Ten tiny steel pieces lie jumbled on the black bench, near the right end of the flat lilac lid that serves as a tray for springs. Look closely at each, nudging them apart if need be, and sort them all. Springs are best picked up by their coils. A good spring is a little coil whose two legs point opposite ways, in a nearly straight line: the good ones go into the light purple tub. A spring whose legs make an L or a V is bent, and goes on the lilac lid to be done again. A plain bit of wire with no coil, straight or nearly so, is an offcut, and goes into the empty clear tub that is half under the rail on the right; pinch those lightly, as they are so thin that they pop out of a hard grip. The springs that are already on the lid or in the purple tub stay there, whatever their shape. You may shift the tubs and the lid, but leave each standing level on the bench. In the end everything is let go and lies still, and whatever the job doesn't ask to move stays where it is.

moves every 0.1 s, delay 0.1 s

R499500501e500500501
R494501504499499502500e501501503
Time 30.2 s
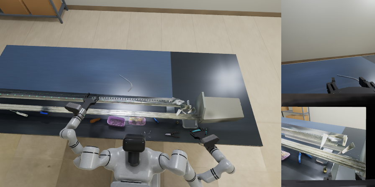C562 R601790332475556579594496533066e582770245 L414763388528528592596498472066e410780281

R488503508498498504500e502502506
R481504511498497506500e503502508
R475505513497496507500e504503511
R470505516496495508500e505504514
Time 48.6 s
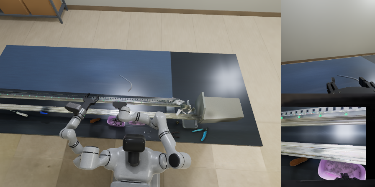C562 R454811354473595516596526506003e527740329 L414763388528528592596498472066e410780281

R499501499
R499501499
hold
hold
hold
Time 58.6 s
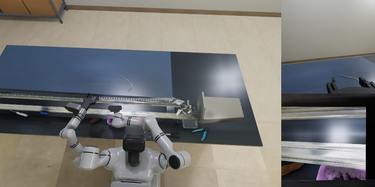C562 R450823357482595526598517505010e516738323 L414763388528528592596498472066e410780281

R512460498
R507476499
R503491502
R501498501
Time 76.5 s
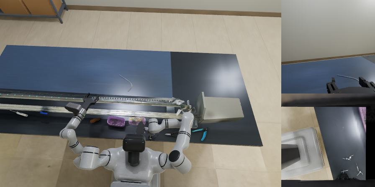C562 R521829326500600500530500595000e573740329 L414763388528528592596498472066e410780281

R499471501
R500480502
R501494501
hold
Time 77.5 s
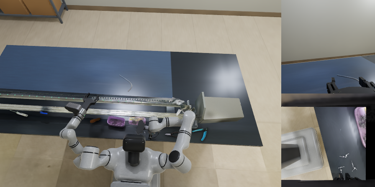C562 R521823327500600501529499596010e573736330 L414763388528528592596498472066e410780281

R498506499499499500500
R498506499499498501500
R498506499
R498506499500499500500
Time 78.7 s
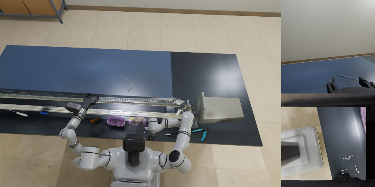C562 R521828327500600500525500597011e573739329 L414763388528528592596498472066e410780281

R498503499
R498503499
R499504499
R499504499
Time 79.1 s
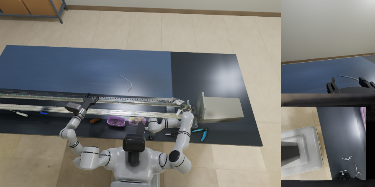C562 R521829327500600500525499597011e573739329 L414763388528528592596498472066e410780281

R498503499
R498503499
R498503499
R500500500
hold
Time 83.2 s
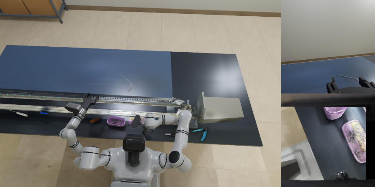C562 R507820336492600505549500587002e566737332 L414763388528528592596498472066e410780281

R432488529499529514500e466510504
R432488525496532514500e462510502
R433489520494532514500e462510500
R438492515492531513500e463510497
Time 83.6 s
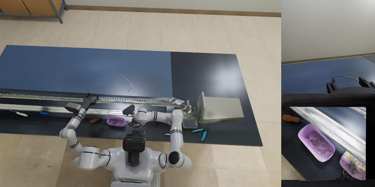C562 R480814349476596510582515555002e553740333 L414763388528528592596498472066e410780281

R445496509491529512500e465509495
R453500504490526509500e468508494
R461502500490523507500e471507493
R470504497491519505500e476507493
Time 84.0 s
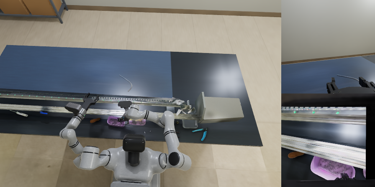C562 R460812354466593510594533513002e540743331 L414763388528528592596498472066e410780281

R479505496493513504500e483505494
R487504497496508502500e490503496
R494502498498503501500e495502498
R497501499
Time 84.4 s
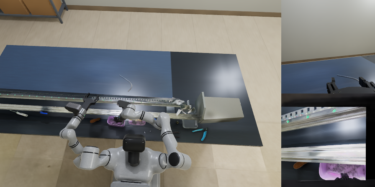C562 R453814353463593509592538493002e533745329 L414763388528528592596498472066e410780281

hold
R499501499
R499501498
R499501498
hold
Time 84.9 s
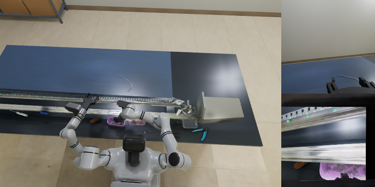C562 R453814353463592508592538493002e533745329 L414763388528528592596498472066e410780281

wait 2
R495510502
R489520503
R486524502
R485523501
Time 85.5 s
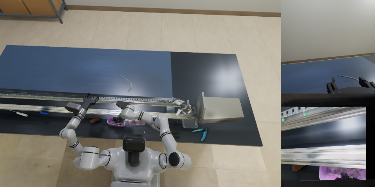C562 R450819354463592509592538492002e530746328 L414763388528528592596498472066e410780281

R490517501e489495498
R494510499e494492501
R497502502
R499501503
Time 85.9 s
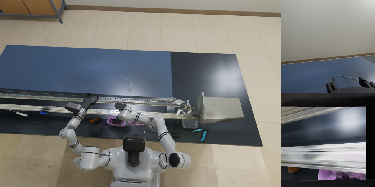C562 R447826354463592508592538493002e526746326 L414763388528528592596498472066e410780281

R500500502501500500507
R500499500501500500507
R506482498500500500506e510485510
R513466498e518476515
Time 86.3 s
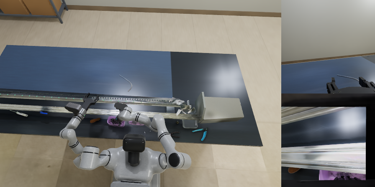C562 R447825353463592508592538493007e527745327 L414763388528528592596498472066e410780281

R516456502
R517457502
R510474502
R504491503
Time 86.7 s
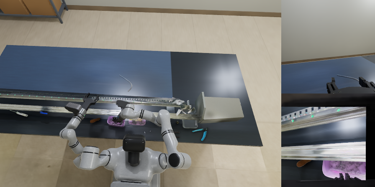C562 R452810352462592508592538493008e534737332 L414763388528528592596498472066e410780281

R502499500
hold
hold
R501500501
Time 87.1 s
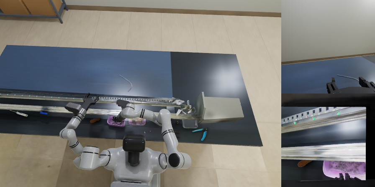C562 R452809352463592509592538493008e535736332 L414763388528528592596498472066e410780281

R501500501
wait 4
R506501498500500499500e502500500
R521507492498501496500e511503502
R543515486496503492500e521507502
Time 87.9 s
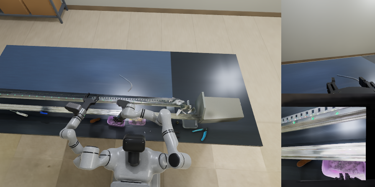C562 R454810351464593508593537493008e536736333 L414763388528528592596498472066e410780281

R563520480495505488500e531510502
R577522475495505486500e538512500
R584521473495505485500e541514497
R584518472496506485500e540513495
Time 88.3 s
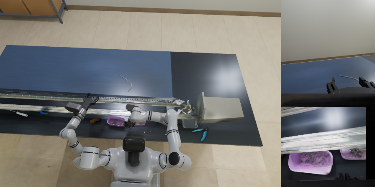C562 R480817341481598503597519486008e548740333 L414763388528528592596498472066e410780281

R576515473497506486500e536511493
R560510478498504489500e528509493
R537505487499503494500e518506495
R515502495e508503497
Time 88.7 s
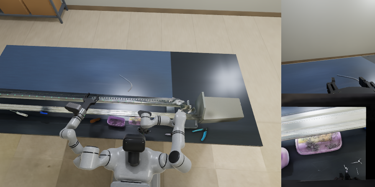C562 R508822331499600500598501479008e561744331 L414763388528528592596498472066e410780281

R503501500
hold
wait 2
R500506500500505500500
R500511500500510500500
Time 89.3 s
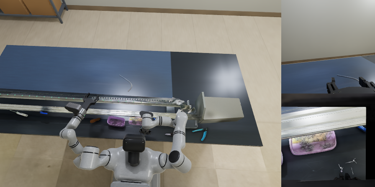C562 R510823331500600500597500477008e563745330 L414763388528528592596498472066e410780281

R499511498500509500500
R498509499500507500500
R498506499500504500500
R498505499
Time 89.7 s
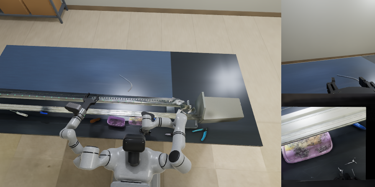C562 R511827331501600500594500465008e562747329 L414763388528528592596498472066e410780281

R498505498
R498506499
R499504499
R499504499
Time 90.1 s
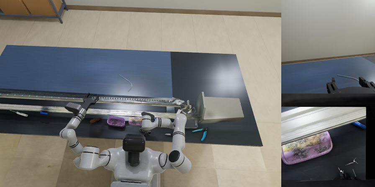C562 R511828331501600500594499465008e562748329 L414763388528528592596498472066e410780281

R498504499
R498503499
R498502499
hold
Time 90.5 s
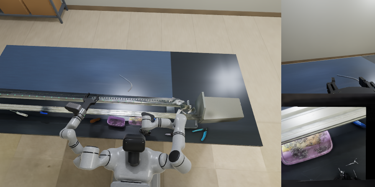C562 R511829331501600500594499465008e562749328 L414763388528528592596498472066e410780281

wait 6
R500501500
R500501499
R500501499500500500495
R500501500500500500495
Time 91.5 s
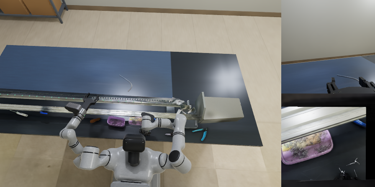C562 R510830331500600500594500465007e562749328 L414763388528528592596498472066e410780281

R500501500500500501495
hold
hold
hold
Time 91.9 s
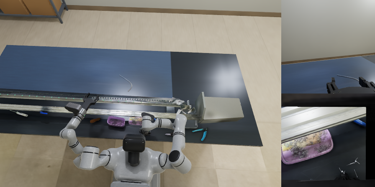C562 R510830331500600500594500465004e563749328 L414763388528528592596498472066e410780281

R501499500500500500507
R501498500
R501495500
R501492501
R501481502
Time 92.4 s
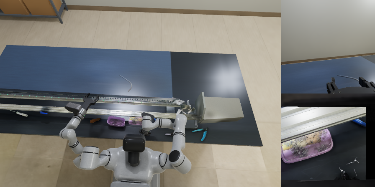C562 R510829330499600500594501465004e563749328 L414763388528528592596498472066e410780281

R501472502
R501481502
R502494502
R502499501
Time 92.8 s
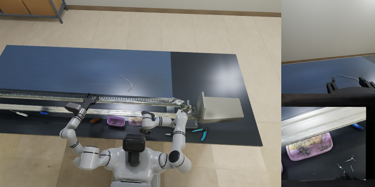C562 R510822330499600500594501465004e562745330 L414763388528528592596498472066e410780281

R502499501
hold
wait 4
R494499504e495499501
R479496514503499502500e486498503
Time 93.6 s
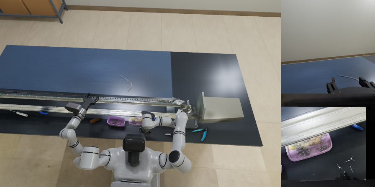C562 R510822331500600500594500465004e561745330 L414763388528528592596498472066e410780281

R458492525506497506500e474498505
R441487533509496508500e464497505
R431484535510495508500e455495504
R426483531510494508500e449494500
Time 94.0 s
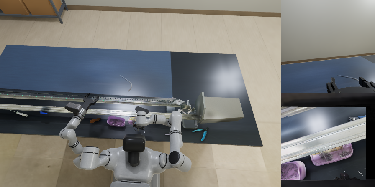C562 R493818343493599510594510468004e551743332 L414763388528528592596498472066e410780281

R427484524510493506500e448494496
R433487516509493504500e448494491
R442492508507493502500e454496488
R455497503506494501500e462497487
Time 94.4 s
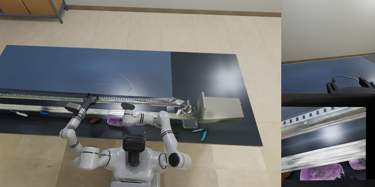C562 R466811353484596522595521479004e532741330 L414763388528528592596498472066e410780281

R467500499505495500500e472498488
R481501498503496499500e482499492
R492500498e492500496
R497500499
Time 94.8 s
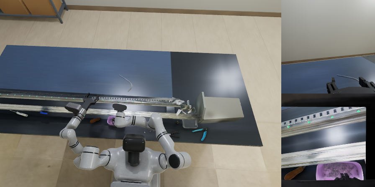C562 R455811354483595527597522486004e521740326 L414763388528528592596498472066e410780281

hold
hold
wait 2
R496514503
R493527506
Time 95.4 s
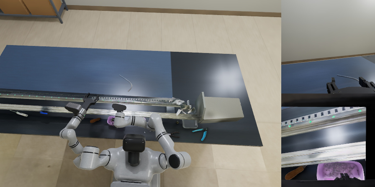C562 R454811354483595527597522486004e520740326 L414763388528528592596498472066e410780281

R491533505
R491533505e491502494
R493523503e494496498
R495511502
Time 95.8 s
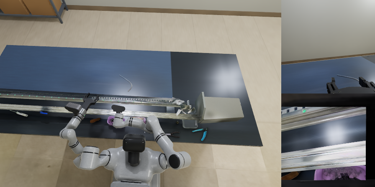C562 R452824356483595527597521486004e517742323 L414763388528528592596498472066e410780281

R497505502
R499503500
R498501499500500501514
R499500499500500501506e501491504
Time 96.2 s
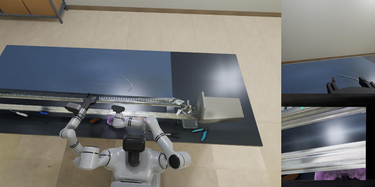C562 R451826357483595527597522486006e517741323 L414763388528528592596498472066e410780281

R504485496e507482511
R507467496
R511461497
R512462496
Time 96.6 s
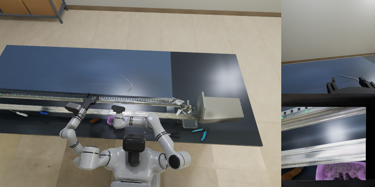C562 R452818354482595526597522486010e519736326 L414763388528528592596498472066e410780281

R507477498
R503492502
hold
hold
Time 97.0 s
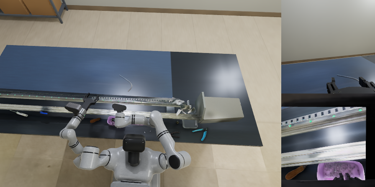C562 R454811353482595527596522486010e523732329 L414763388528528592596498472066e410780281

hold
R506501500499499499500e504500502
R521504497497496497500e515503506
R542509494495493495500e531508511
R561514490493490493500e546513512
R575517484492488491500e555516509
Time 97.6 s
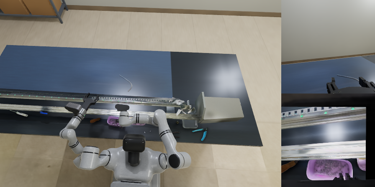C562 R465813351485597521598517495010e531734331 L414763388528528592596498472066e410780281

R583519476491488490500e560517504
R584518469490488491500e560517498
R578516467490488492500e556516493
R563513470492490493500e544512491
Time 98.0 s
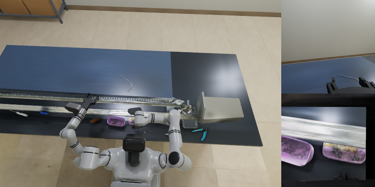C562 R497820340495600506599504515010e553741333 L414763388528528592596498472066e410780281

R539508480495495496500e526507493
R516503492e511503496
R504500499
hold
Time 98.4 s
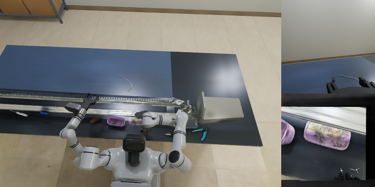C562 R511823333500600500598500521010e563744330 L414763388528528592596498472066e410780281

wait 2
R500509502
R500518504
R499517502
R498511500
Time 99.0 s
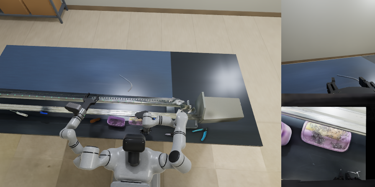C562 R511827334500600500598500521010e563745330 L414763388528528592596498472066e410780281

R498508499
R498507499
R498505499
R499503499
